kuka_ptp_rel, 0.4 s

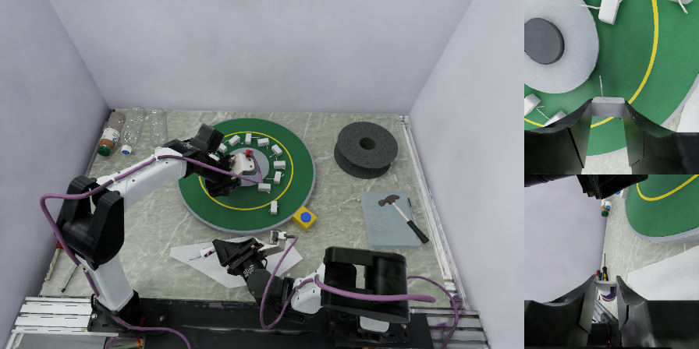R joints 80 102 25 69 48 75, 169 71 115, 84 53 -9, 12 -35 -93, 26. L joints -28 107 79 -38 20 46, 356 78 84, 19 -49 -85, -97 -23 -9, 39. Camera -104 -44 867, 54 2 -84, 3 -100 0

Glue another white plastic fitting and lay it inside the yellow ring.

R: GRIP(20.2)
L: PTP_REL {A1 0.17, A2 1.79, A3 -3.18, A4 4.80, A5 0.52, A6 0.71}
L: GRIP(0.0)
